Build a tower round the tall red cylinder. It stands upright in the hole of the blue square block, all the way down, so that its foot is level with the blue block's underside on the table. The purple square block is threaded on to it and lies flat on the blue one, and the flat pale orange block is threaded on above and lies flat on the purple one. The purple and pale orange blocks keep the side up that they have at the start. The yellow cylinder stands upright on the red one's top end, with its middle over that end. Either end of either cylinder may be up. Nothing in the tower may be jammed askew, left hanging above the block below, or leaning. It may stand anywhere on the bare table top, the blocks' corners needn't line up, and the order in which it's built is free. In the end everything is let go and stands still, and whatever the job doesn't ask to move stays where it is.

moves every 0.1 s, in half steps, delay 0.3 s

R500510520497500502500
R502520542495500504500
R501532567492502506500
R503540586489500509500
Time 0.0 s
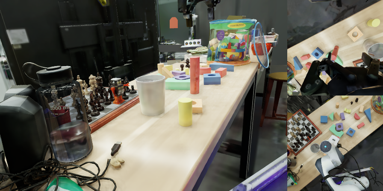C519 R546502408510598515414516452088e624435314

R503542596488500507500
R503544599486500508500
R498542600486500508500
R495538595489500509500
R493540583489500509500
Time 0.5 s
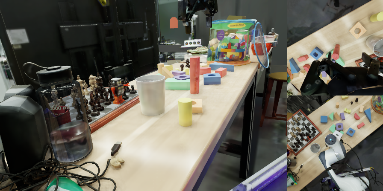C519 R547510420507599509412510453088e620432322

R492540569489500509500
R491538554492498509500
R492528542493498508500
R493524530496498505500
R494520522
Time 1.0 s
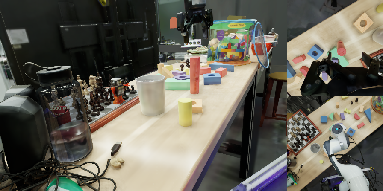C519 R548519433503600502411504454088e614429334

R496518518
R497516515
R498516514
R500512513
R501514512
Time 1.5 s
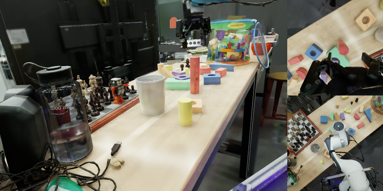C519 R547523436502600500411502454088e611428339

R502516509
R503516508
R504512505
R504508505
R504504505
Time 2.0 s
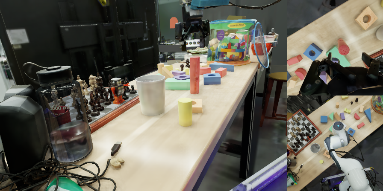C519 R546526436502600500411502454088e610428340

R504502505
R504502505
R504502505
hold
hold
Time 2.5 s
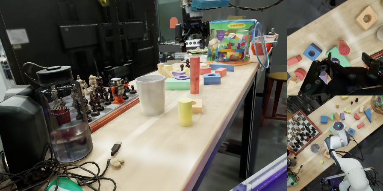C519 R546526437502600500412502453088e610428341

hold
hold
hold
hold
hold
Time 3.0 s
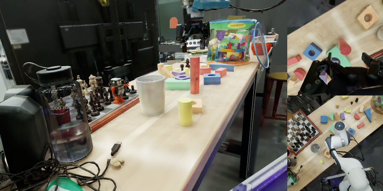C519 R547527437501600500412501453088e610428340

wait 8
R500518497500500500474
R499534496500502500474
R499548496500502500477
R498550497498502501486
R496548501498502501495
R495538504
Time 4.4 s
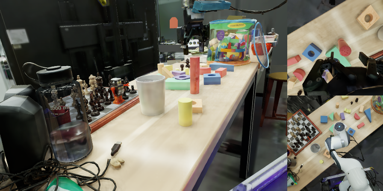C519 R547530436500600501412501453067e610428340

R495532506
R495526506
R493526508
R493526508
R495520506
